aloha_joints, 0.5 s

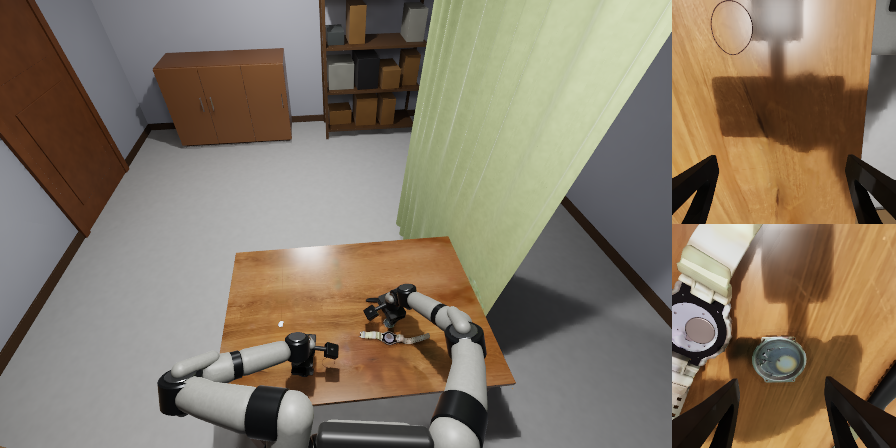R joints -70 19 -88 -57 2 4 -57, 513 -125 52, -1 1 -100, 91 42 0, 53. L joints -55 69 -77 -137 -5 58 -56, 307 175 114, -2 1 -100, -100 0 2, 80. Camera -118 49 1195, 70 3 -71, 3 -100 -1
[-0.953, 1.211, -1.335, -2.398, -0.092, 1.019, -0.981, 0.89, -1.219, 0.328, -1.542, -0.999, 0.034, 0.072, -1.003, 0.59]

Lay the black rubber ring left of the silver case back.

[-0.884, 0.812, -1.366, -2.087, -0.174, 1.034, -0.959, 0.67, -1.491, 0.689, -1.713, -1.411, 0.161, 0.078, -0.990, 0.59]
